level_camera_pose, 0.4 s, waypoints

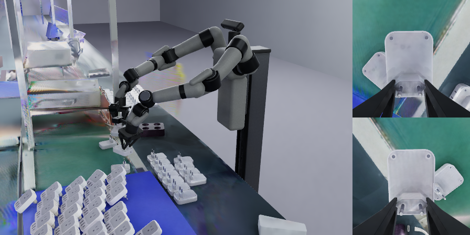R -285 682 1784, -4 98 -18, -98 -1 19, 34. L -227 716 1582, -28 94 21, 62 2 79, 34. Camera 818, 0 34 94, 100 0 0
R429671696496598482402499519034 L443679645472594521562502579034

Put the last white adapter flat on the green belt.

R423678693486596474412500547000 L439684649465593513537501593000
